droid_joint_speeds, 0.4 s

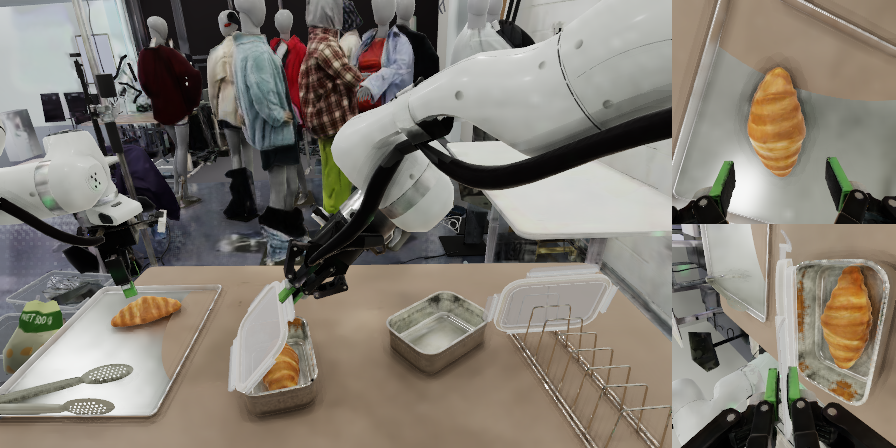R joints 28 6 10 -119 60 131 -13, 424 78 165, -17 72 -67, 14 -66 -74, 6. L joints -5 11 12 -114 -10 126 79, 595 455 87, 3 -9 -100, -92 -39 1, 77. Camera -145 -41 554, 91 5 -41, 3 -100 -5

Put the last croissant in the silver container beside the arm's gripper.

[-0.10, 0.05, -0.04, -0.15, 0.10, 0.00, -0.30, 1.00, 0.00, 0.14, -0.03, -0.05, -0.06, 0.19, -0.01, 0.04]
